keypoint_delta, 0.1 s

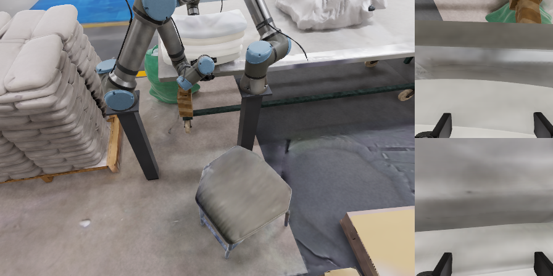R -83 777 1420, 14 52 -84, 99 -5 14, 88. L -51 775 1208, -10 49 87, -99 4 -14, 88. Camera 843, -2 78 63, 100 3 0

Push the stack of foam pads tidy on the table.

R501505504501500498501500499 L501505507504499500495500500
